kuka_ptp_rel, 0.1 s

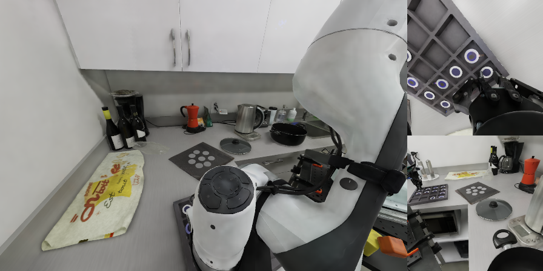R joints 51 48 7 -102 -12 150 51, 341 542 29, 0 0 -100, -26 97 0, 36. Camera 299 654 498, 49 -74 -46, -83 -56 2

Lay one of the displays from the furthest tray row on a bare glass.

PTP_REL {A1 0.04, A2 0.27, A3 -0.02, A4 0.24, A5 -0.03, A6 0.07, A7 0.03}
GRIP(35.4)
